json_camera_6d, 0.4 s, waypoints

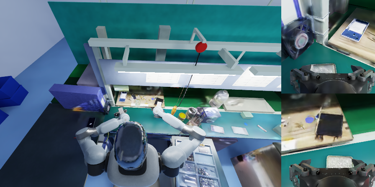R 198 194 1301, 13 11 99, 97 19 -15, 102. L -246 210 1300, -33 -6 94, 90 -33 29, 103. Camera 1193, 1 -66 -75
{"right": {"position": [0.198, 0.194, 1.301], "rotation": [0.199, -0.977, 0.081, 0.971, 0.185, -0.149], "gripper": 0.102}, "left": {"position": [-0.246, 0.210, 1.300], "rotation": [-0.297, -0.940, -0.167, 0.897, -0.334, 0.289], "gripper": 0.103}}

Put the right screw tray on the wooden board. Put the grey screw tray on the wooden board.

{"right": {"position": [0.219, 0.221, 1.305], "rotation": [0.219, -0.971, 0.098, 0.965, 0.201, -0.167], "gripper": 0.103}, "left": {"position": [-0.253, 0.236, 1.299], "rotation": [-0.321, -0.931, -0.173, 0.875, -0.361, 0.322], "gripper": 0.103}}
